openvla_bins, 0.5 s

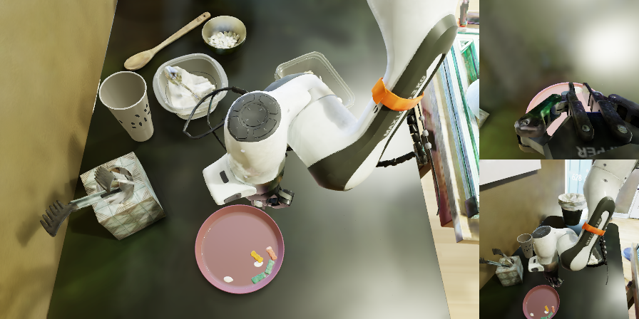R 42 87 792, 7 41 91, 93 30 -21, 20. Camera 817, 0 -45 -89

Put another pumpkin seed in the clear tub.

148 86 141 127 126 126 0
